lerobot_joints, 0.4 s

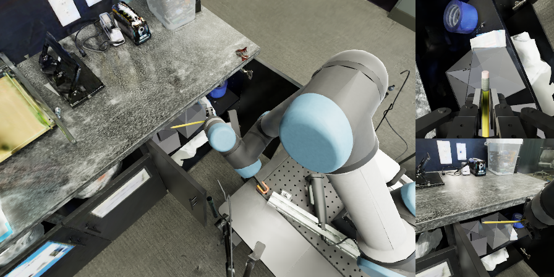R joints -169 -44 116 -194 -115 119, 614 151 346, 56 -33 -76, -70 31 -64, 7. Camera 225 490 1231, 34 -29 -89, -64 -77 0
{"j1.pos": -168.8, "j2.pos": -43.7, "j3.pos": 115.8, "j4.pos": -194.3, "j5.pos": -115.3, "j6.pos": 119.1, "grip.pos": 8}

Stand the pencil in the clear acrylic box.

{"j1.pos": -164.7, "j2.pos": -19.8, "j3.pos": 94.5, "j4.pos": -208.9, "j5.pos": -134.2, "j6.pos": 99.3, "grip.pos": 0}
